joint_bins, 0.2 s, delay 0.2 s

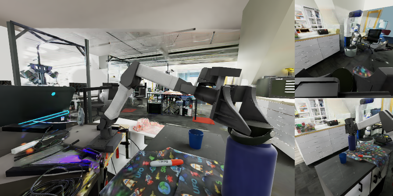R joints -17 123 102 4 52 14, 519 -288 223, 34 -92 -18, -94 -34 1, 74. Camera 271 -539 319, -6 99 -11, 100 7 1

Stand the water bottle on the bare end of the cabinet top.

128 126 131 127 127 128 88
